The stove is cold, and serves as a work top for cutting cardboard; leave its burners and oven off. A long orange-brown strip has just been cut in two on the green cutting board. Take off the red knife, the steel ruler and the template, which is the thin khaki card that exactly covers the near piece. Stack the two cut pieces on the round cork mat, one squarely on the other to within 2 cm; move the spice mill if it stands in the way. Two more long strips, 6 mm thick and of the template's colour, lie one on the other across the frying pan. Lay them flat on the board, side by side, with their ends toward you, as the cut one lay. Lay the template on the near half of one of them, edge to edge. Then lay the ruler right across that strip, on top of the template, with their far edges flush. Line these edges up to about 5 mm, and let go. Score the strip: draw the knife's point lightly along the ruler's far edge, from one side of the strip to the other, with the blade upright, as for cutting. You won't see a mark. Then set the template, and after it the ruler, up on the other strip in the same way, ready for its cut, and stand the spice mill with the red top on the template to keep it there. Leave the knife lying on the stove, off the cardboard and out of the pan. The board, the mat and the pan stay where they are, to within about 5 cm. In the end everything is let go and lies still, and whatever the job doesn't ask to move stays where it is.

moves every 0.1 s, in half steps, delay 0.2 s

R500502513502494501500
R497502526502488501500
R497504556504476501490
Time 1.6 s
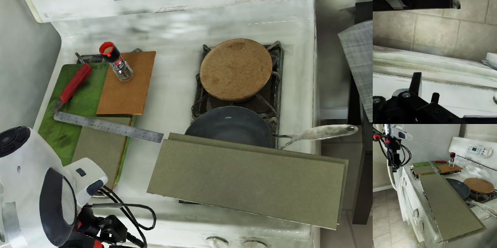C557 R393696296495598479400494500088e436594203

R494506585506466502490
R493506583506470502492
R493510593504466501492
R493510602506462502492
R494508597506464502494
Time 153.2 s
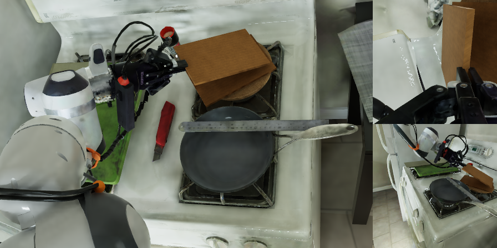C557 R439692399585538535465592485007e421617273

R501498496
R501498496
R501498496
R501498496
R501498496
R501498496
R501500496
R501504496
R501514496
R499522494
R499530494
R497536498
R493544499503500500514
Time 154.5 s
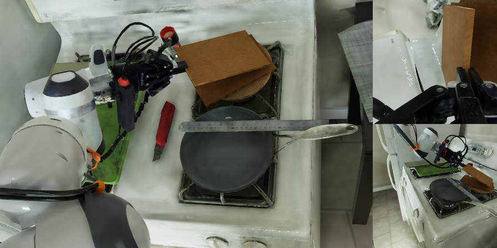C557 R440694398586538535466592483007e421617273

R490550500
R486554502504498501509
R485556503
R488542506506498499500
R489538507507498498507
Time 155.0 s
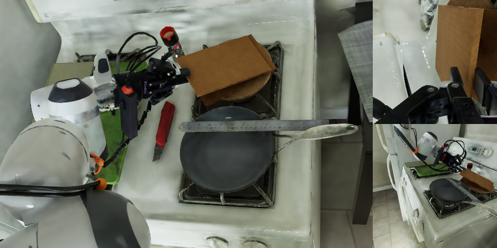C557 R439701396585539534465592482016e421619275

R491534508507498498507
R491532508507498498505
R494524511507498498500
R494522511508498499509
R496520512508498499509
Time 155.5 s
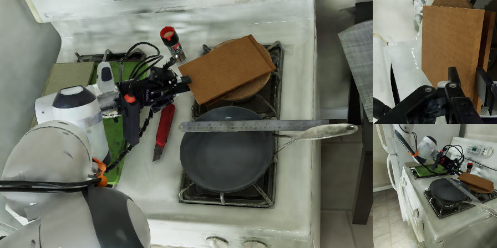C557 R437707395585540534465592482023e420621276

R494522513507498498507
R494522513507496498500
R494522513507496498500
R494520513507496498500
R496514515508498496500
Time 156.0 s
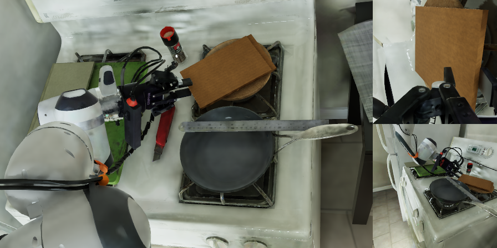C557 R437710395585540533464592482032e420622277

R496510515508498496500
R496508515508496496500
R495504516508496496500
R498504516508496496500
R497504513507498498500
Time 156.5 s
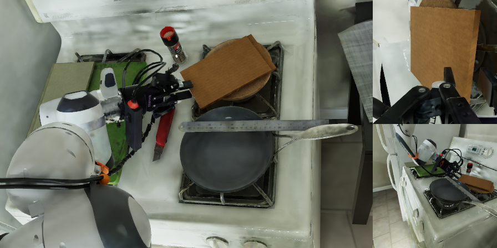C557 R437711395585539534465592483032e419623278

R500504510
R501502508
R501498506
R499498504
hold
